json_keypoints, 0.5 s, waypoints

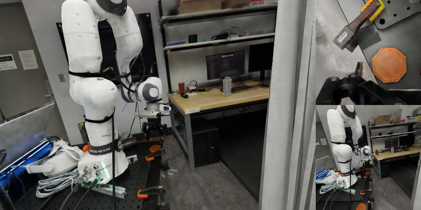R 163 200 48, -11 -25 -96, -90 44 -1, 87. Camera 306 -537 478, -12 95 -29, 99 9 -14
{"arm": {"points": [175.4, 229.6, 163.7, 210.8, 176.7, 48.7, 114.5, 223.5, 47.4]}}

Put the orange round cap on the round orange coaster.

{"arm": {"points": [173.9, 231.9, 127.8, 211.8, 181.0, 12.7, 112.0, 221.1, 12.3]}}
